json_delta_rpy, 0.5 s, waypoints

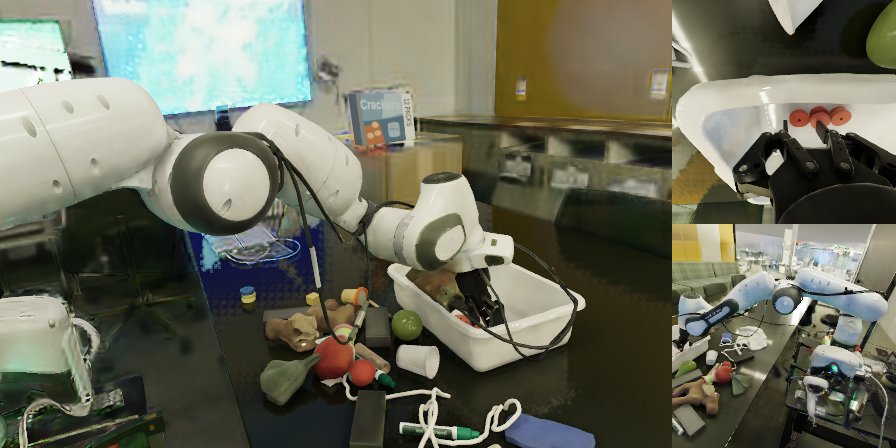R 829 194 43, 33 2 -95, 4 100 3, 53. Camera 268 -431 528, 36 89 -30, 92 -39 -7

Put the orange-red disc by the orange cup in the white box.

{"arm": {"position": {"x": -22.3, "y": -1.3, "z": 60.0}, "rotation": {"roll": 0.0, "pitch": 0.0, "yaw": 0.4}, "grip": 0.60}}
